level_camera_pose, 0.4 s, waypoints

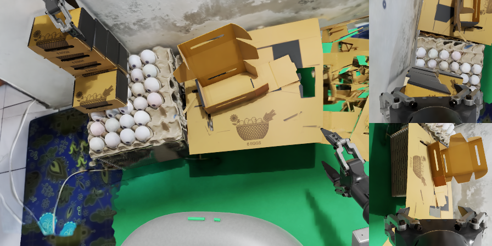R 75 732 196, -38 48 79, 0 -85 52, 97. L -443 535 500, 1 100 1, 28 0 -96, 97. Camera 1006, -30 89 35, 95 32 0
R519683299462548579500415552097 L389634375501600501528500404097

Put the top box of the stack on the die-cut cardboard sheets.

L384635373518598499493501400097
